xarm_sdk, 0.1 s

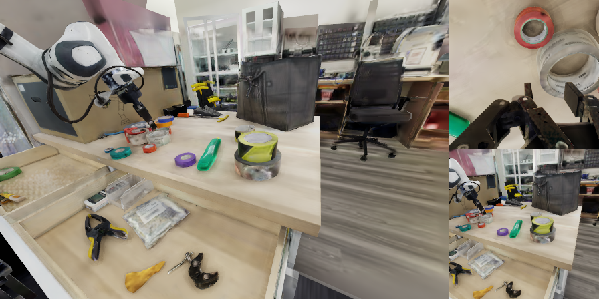R 704 -50 99, 28 -18 -94, 53 85 0, 42. Camera 269 -600 281, 79 42 -44, 43 -90 -7
arm.set_servo_cartesian([704.3, -50.2, 98.7, -179.8, 19.7, 148.2])
arm.set_gripper_position(402)

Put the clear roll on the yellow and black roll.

arm.set_servo_cartesian([703.1, -47.4, 96.8, -179.9, 19.9, 148.4])
arm.set_gripper_position(410)
